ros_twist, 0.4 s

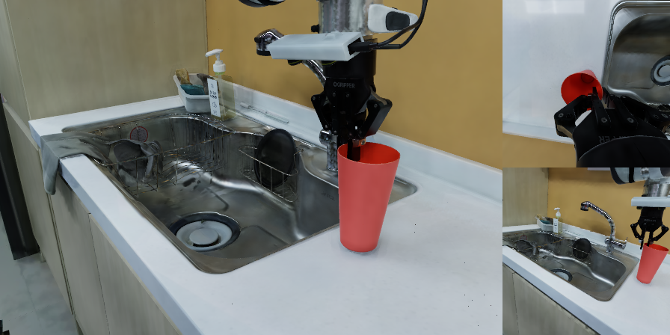R 673 -138 421, -2 -12 -99, 0 99 -12, 17. Camera 183 -538 663, 56 73 -40, 79 -61 0

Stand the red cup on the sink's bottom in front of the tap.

twist: {linear: {x: 0.001, y: -0.001, z: -0.002}, angular: {x: 0.00, y: 0.00, z: 0.00}}
gripper: {position: 0.000}
